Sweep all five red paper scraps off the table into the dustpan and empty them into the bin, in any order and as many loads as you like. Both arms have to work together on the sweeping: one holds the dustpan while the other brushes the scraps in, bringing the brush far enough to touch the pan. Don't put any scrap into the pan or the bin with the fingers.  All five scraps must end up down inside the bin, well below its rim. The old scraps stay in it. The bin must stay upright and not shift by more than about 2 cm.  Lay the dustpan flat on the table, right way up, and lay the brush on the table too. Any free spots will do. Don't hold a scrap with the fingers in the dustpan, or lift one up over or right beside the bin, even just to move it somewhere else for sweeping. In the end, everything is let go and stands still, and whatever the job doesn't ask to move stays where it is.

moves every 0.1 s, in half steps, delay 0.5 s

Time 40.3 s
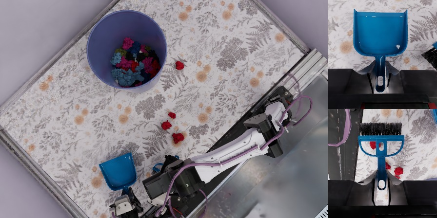C588 R506715206489597478411500545018 L463727180469553579593501536021

R518472570492504517490
R521478582491504513490
R515484563493502511490
R519484560493502511490
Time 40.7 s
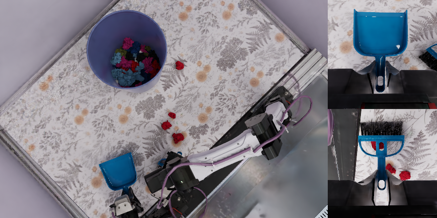C588 R510726208496598482410505544018 L463727180469553579593501536021

R522488558493500511490
R526490552493500509490
R527486559493502509490
R525488562491502509490
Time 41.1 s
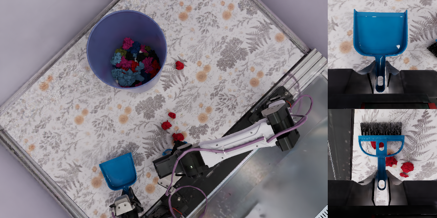C588 R515725219493598482411502546018 L463727180469553579593500536021

R528492553493502507490
R523490542493500507490
R506478513493498507490
R497472492493498507490
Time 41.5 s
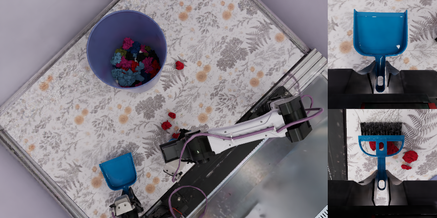C588 R519726228492598482412501547018 L463727180469553579593500536021

R497444488492500505490
R497414488492500505490
R509400513492502505490
R532408535494502501490
